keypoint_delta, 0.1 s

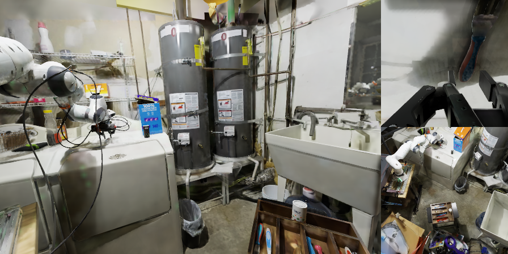R -631 221 1100, -20 83 52, -94 -1 -34, 33. Camera 244, -1 17 99, 100 6 0

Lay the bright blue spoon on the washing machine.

R501500502507500502498501501
